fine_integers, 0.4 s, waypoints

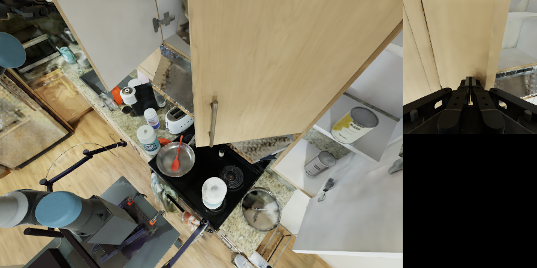R 405 211 1191, 89 -32 -34, -34 -94 -1, 1. Camera 228 -460 1444, 40 34 -85, 64 -76 0
40462,21106,119147,23845,-4237,16810,110

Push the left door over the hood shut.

41513,17753,118850,23900,-4095,16769,1
